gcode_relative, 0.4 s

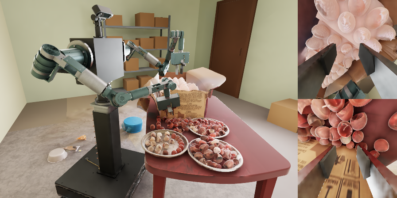R 441 141 72, 5 37 -93, -90 -39 -21, 36. L 450 374 327, 0 0 -100, -58 -82 0, 40. Camera 672 -925 578, -32 88 -34, 94 34 0

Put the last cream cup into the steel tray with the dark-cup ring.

T1 G91 G1 X0.8 Y3.9 Z-11.5 A1.5 B-1.5 C-0.5 S34.9
T2 G91 G1 X0.0 Y0.0 Z0.0 A0.0 B0.0 C0.0 S40.1
